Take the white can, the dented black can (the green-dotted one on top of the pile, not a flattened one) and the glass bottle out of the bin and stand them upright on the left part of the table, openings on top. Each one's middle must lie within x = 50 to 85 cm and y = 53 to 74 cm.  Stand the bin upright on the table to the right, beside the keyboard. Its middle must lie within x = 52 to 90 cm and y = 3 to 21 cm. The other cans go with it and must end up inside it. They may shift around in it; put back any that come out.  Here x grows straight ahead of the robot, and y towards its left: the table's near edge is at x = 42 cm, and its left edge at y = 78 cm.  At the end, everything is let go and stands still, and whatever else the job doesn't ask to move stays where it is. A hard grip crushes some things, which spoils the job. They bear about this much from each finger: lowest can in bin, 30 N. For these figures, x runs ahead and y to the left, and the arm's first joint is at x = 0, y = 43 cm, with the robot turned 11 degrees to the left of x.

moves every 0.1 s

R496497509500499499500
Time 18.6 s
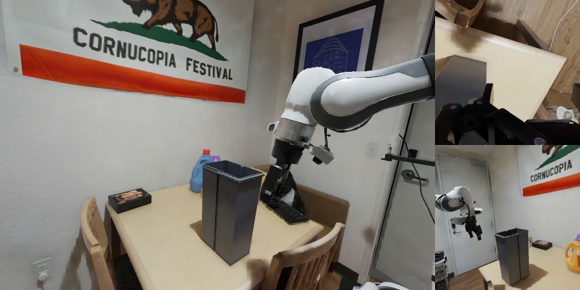C509 R540558370480598502448491415087e647478296

R491493519500497499500
R485489532500495498500
R481485543500494497500
R479485548499493496500
R479485550499493495500
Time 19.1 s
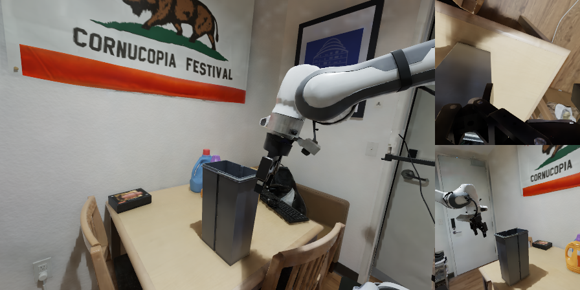C509 R536554378480598502451492413087e642475300

R479485550499492494500
R479484550499492494500
R479484551500492494500
R479485552500492494500
R479485551500492495500
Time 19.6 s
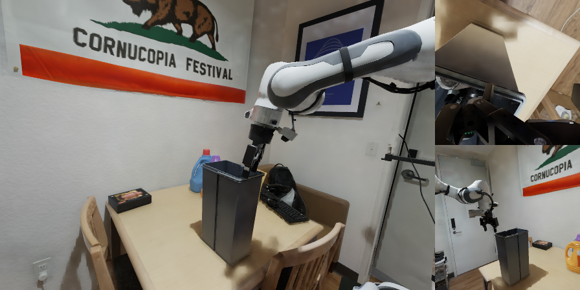C509 R528549396483599501458493410087e626471313

R479486552500492495500
R479486552500492495500
R479486551500492496500
R479486551500492496500
R478486551500493497500
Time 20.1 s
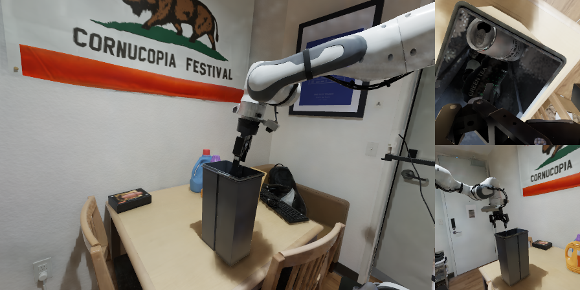C509 R521546413486599502464497407087e613471324

R478487551500493497500
R478488549500493498500
R480489545500493499500
R483490540500494499500
R486490533500494499500
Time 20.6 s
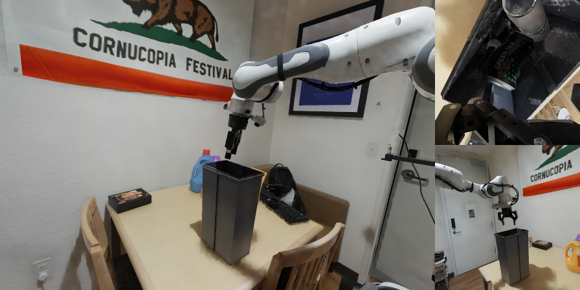C509 R516543427488599503470499405087e602474333

R489491527499495499500
R490491522499496500500
R492492519499496500500
R494493516499497500500
R495493514499497500500
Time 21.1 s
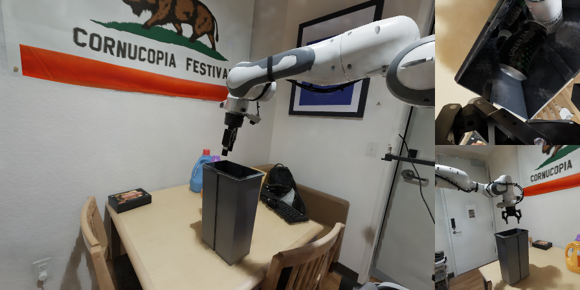C509 R512542434488599504473500404087e596477338

R495494513499497500500
R496494513499497500500
R496494513499497500500
R497494510
R498495507
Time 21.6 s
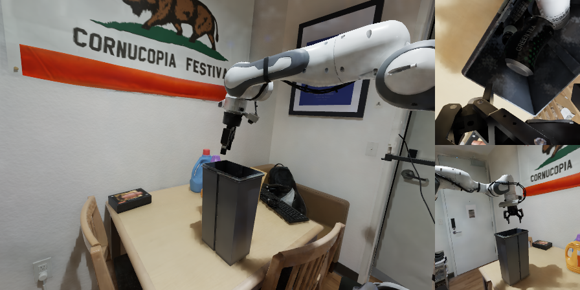C509 R511541437488599504475501403087e594478340

R499495505
R500495504
R500495503
R500495503
R500496503
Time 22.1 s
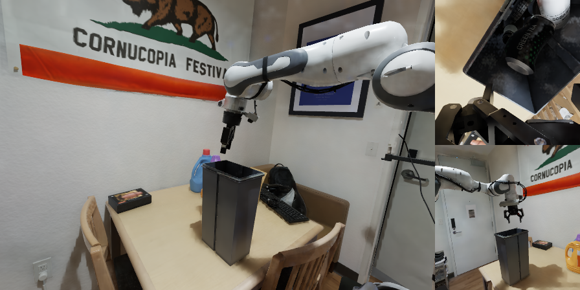C509 R511541438488599503476500403087e594479341

R500498502
hold
hold
hold
hold
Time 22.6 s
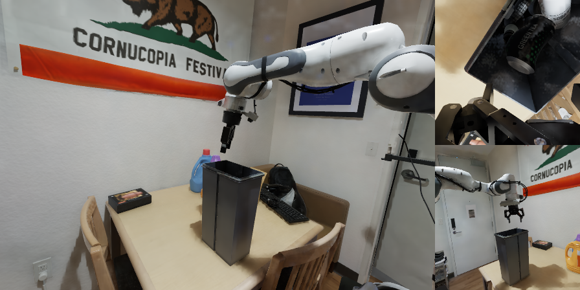C509 R511540439488599503477500403087e593479342

hold
hold
R499510500501499503483
R497520501503497505483
R495534502504496509486
R495545502506495511500
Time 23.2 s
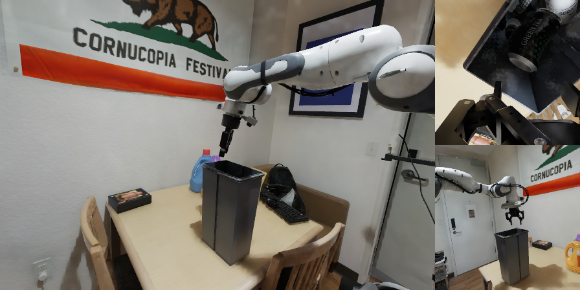C509 R508546440483599504479500402070e593479342

R497549499505495512500
R499548495505496512500
R500542492504498510500
R501536491503499509500
R501524490503499507500
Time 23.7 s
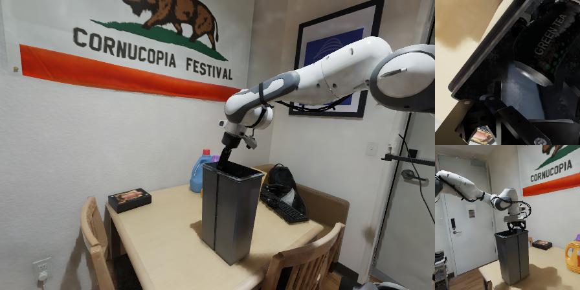C509 R506563442472596506483501401070e594479342

R501518490502499505500
R500516490501500504500
R500510491501500503500
R500511493501500503500
R500515492
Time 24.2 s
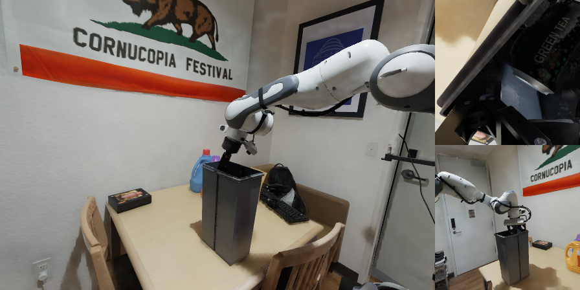C509 R506566442469595506483501401070e594479342

R500518492500500503500
R501518491
R501521490
R502524489
R501527489498501501500
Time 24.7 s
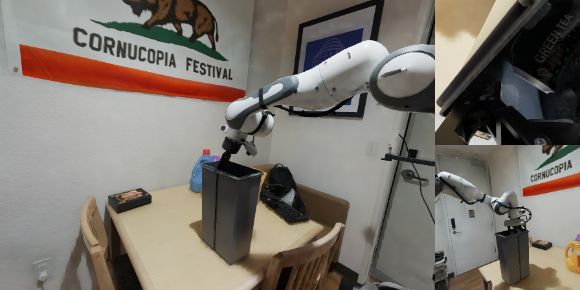C509 R505566442467594507483501401070e594479342

R501529488
R502529488
R503529488
R503526490
R501514495
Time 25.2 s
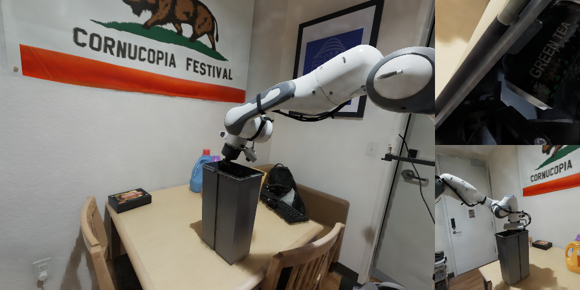C509 R505574440467594504482498402070e593480343

R501504498
R502498499
R503496499
R503495499
R502496498
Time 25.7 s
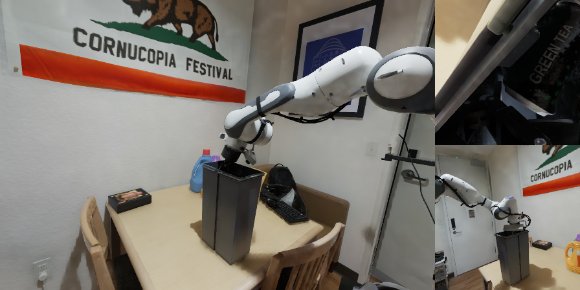C509 R505575440466594505482499402070e593479343

R502496498
R501498498
hold
hold
hold
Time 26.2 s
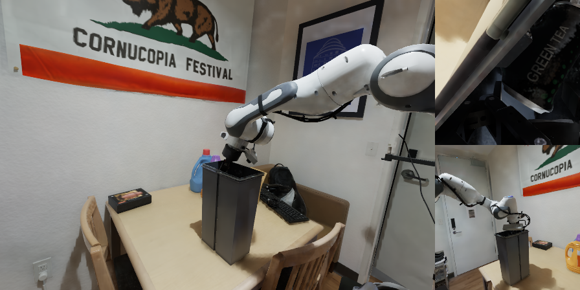C509 R505574439466594505482499402070e594479342

hold
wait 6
R499501501500500500460
R499501501500500500460
R499501501500500500460
R499501501500500500460
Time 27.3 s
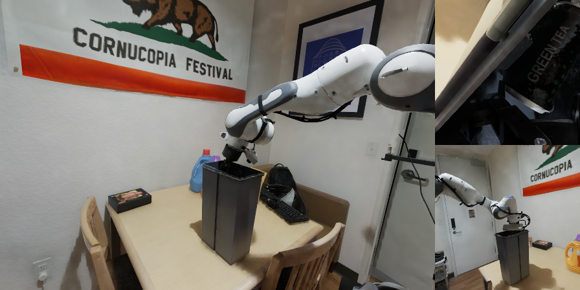C509 R505574439466594505482499402062e594479342

R499501501500500500460
R499501501500500500460
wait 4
R499492500501499499490
R500484500
R500474500502498499490
R501466499502498498490
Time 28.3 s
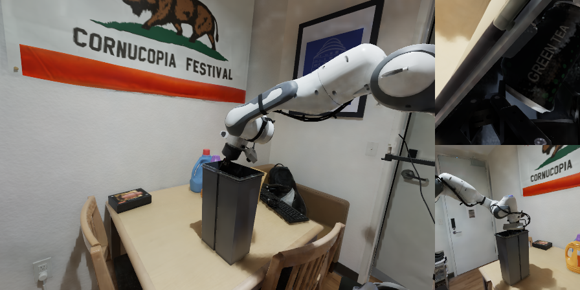C509 R505572440466594506482500402061e594479342

R502459497502498498490
R503456495
R503449494
R504444494498501498490
R504439495498502498490
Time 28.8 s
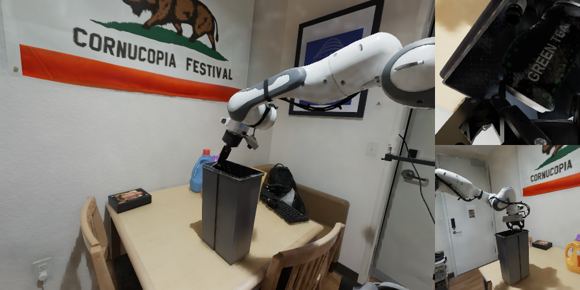C509 R504557440465593507486502401061e597477340

R505436496498502498490
R507433497499502497490
R508432498499502497490
R508440498499502497490
R508448499499502497490
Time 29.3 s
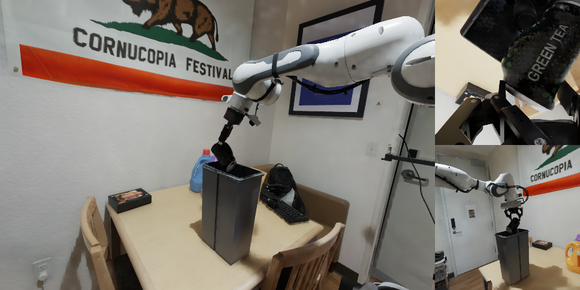C509 R503535439464593507486502401061e599476338

R508467500499502496490
R508481500499503496490
R507491500499503496490
R507495500499503496490
R507495500499503497490
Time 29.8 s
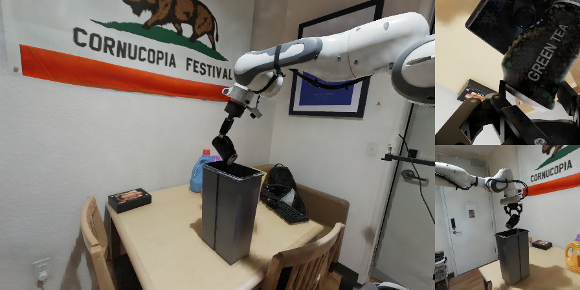C509 R504529439465593507486502401061e599476338

R506495500499503497490
R505495500499502498490
R503496500
R501498501
R500499501
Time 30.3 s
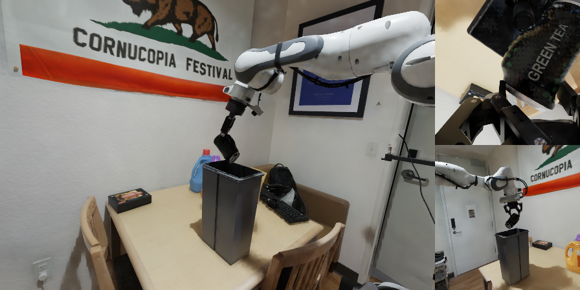C509 R506528439467594507484502401061e599476338

hold
hold
hold
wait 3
R492500490498499499490
R485499481497499497490
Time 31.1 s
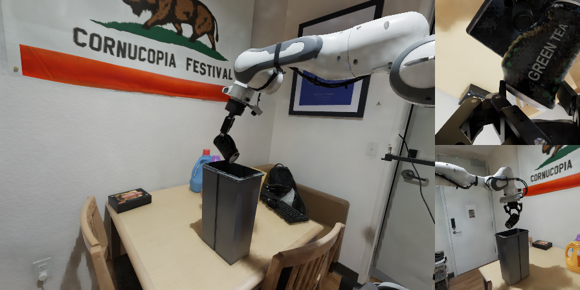C509 R505528438467594506484501401060e598476338

R477501471495499496490
R471502466494499495490
R470504465493499494490
R471511467493498493490
R472517469493497493490
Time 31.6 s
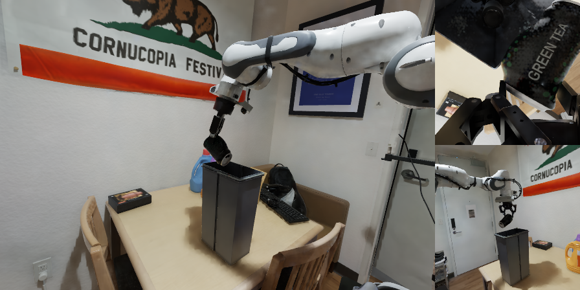C509 R495530425474597497486493401060e594478338

R473521470493497492490
R481516480496498494490
R483521483497497494490
R485526482497496494490
R485533479496495493490
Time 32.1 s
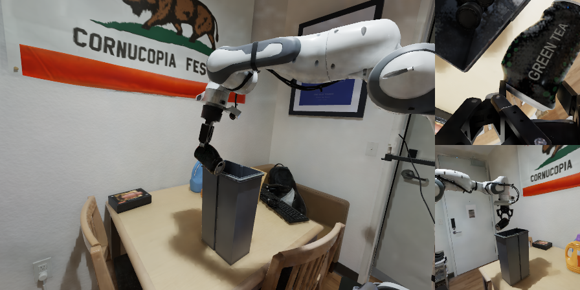C509 R489537417482598491490489401060e588480340

R488526484497496495490
R488529485497496495490
R489531485497495495490
R489536483497494494490
R491528487498495496490
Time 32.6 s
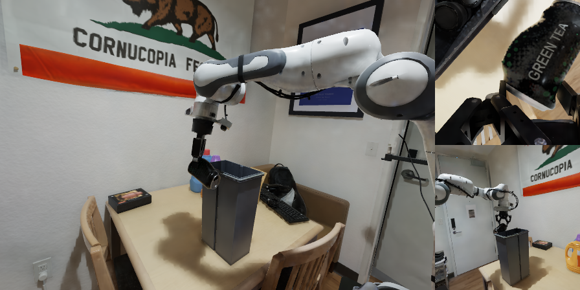C509 R484549410490599486494485401060e583483342

R491531487498494495490
R491533486498494495490
R490538484497493495490
R492530488498494496490
R491532487498493497490
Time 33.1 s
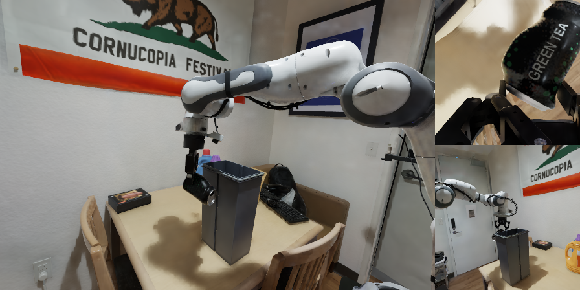C509 R481564404500598483498483402060e577487343

R490533487498492497490
R488537485497491496490
R490529489498493498490
R489532489498493498490
R488534488497492498490
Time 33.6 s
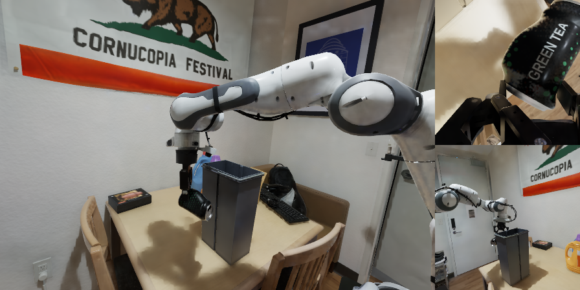C509 R479575399506598480503480402060e572491344

R487538486497491498490
R488530490497493499490
R488532490497493499490
R489534490496492499490
R489539488495491499490
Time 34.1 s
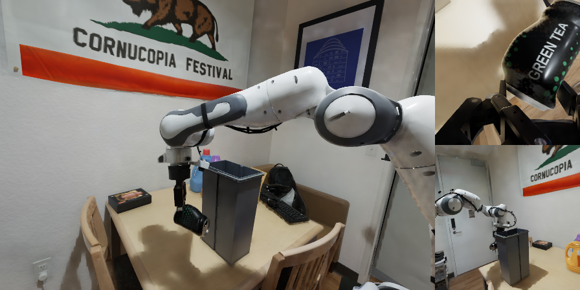C509 R476589393513596476509475404060e566498346

R490531491496493500490
R491533491496493500490
R491535491495493500490
R491540489494492500490
R492532491495493501490
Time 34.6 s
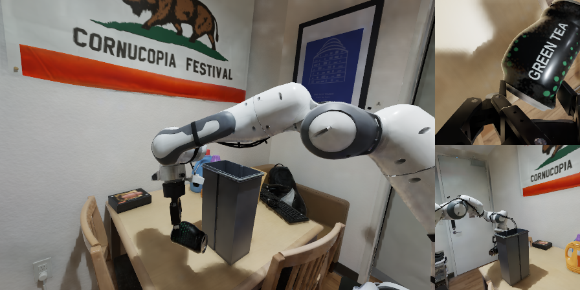C509 R475601390518594473514470406060e561504348

R492535492495493501490
R492536492495494501490
R491541491494493501490
R491532493495495501490
R491533495495495502490
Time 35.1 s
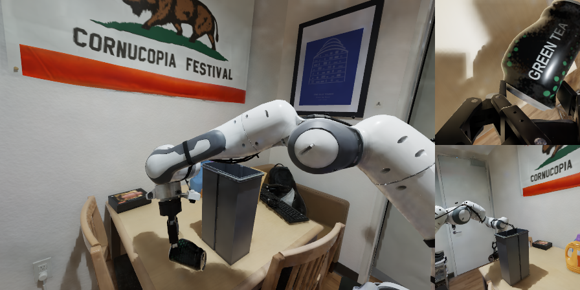C509 R475615386524592469518464408060e557512350

R492531496496496502490
R492530496496496502490
R492528497496496503490
R492523498497497503490
R491519499497497504490
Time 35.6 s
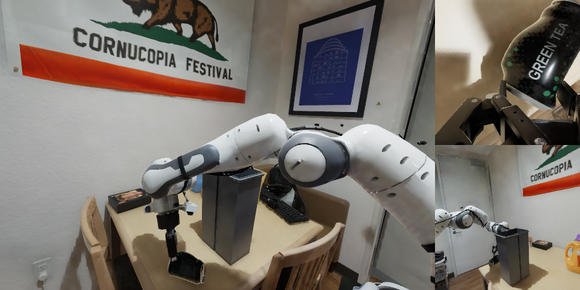C509 R475627384527590466520461410060e553520352

R491515500498498504490
R491512500498498504490
R492511500498498504490
R492511500499498505490
R492511501499499505490
